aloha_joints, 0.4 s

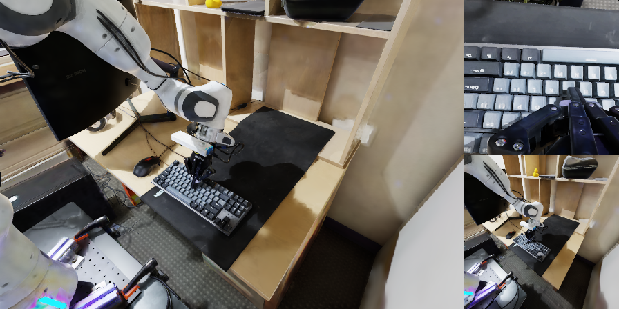R joints 22 37 -29 -114 15 115 -17, 455 -55 47, -51 0 -86, 1 100 0, 0. Camera 104 -475 643, 61 44 -65, 58 -81 -1
[0.384, 0.650, -0.500, -1.985, 0.267, 2.006, -0.295, 0.00]

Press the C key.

[0.460, 0.524, -0.509, -2.090, 0.252, 2.013, -0.218, 0.00]
